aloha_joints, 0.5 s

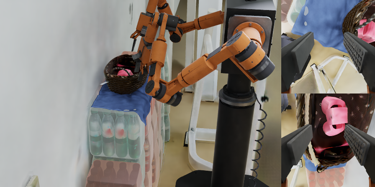R joints 156 -81 -104 -96 33 140 -63, 484 -256 421, 27 6 -96, 96 1 27, 50. L joints -134 -104 155 -105 -28 112 -114, 446 -26 402, 26 -28 -92, 44 -82 37, 47. Camera 154 1774 1264, 14 -87 -47, -99 -16 0
[-2.339, -1.821, 2.709, -1.837, -0.488, 1.948, -1.984, 0.64, 2.726, -1.405, -1.816, -1.673, 0.574, 2.445, -1.103, 0.69]

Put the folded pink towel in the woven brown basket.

[-2.339, -1.821, 2.709, -1.837, -0.488, 1.948, -1.984, 0.66, 2.719, -1.398, -1.791, -1.762, 0.587, 2.495, -1.087, 0.71]
